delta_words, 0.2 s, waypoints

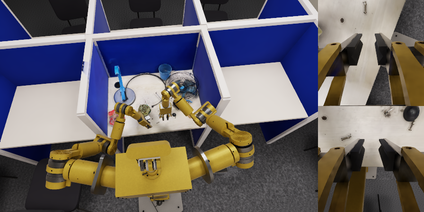R 22 1370 599, 1 100 0, 99 -1 15, 24. L -103 1383 552, 27 95 13, 46 -1 -89, 21. Camera 1444, -2 89 46, 100 2 0

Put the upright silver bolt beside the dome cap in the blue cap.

R up 2 away 4 tipleft 1 close 1 L open 1
